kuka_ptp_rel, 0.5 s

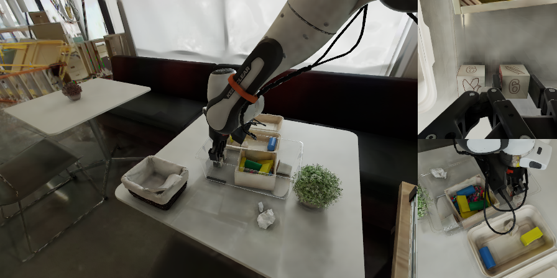R joints 4 40 -3 -106 7 152 -22, 657 8 30, 8 3 -100, -28 96 0, 38. Camera 270 473 542, 56 -61 -56, -77 -64 -7

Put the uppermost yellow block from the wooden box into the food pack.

PTP_REL {A1 -0.18, A2 -9.11, A3 -0.51, A4 -7.58, A5 0.02, A6 -2.53, A7 0.05}
GRIP(71.1)
